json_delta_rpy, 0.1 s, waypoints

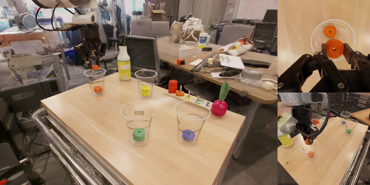R 561 258 140, -3 1 -100, 100 -3 -3, 36. Camera 216 -332 355, 64 61 -47, 68 -73 -2

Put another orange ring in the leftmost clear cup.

{"arm": {"position": {"x": -0.3, "y": 3.2, "z": 1.1}, "rotation": {"roll": -0.2, "pitch": -1.9, "yaw": 0.2}, "grip": 0.29}}
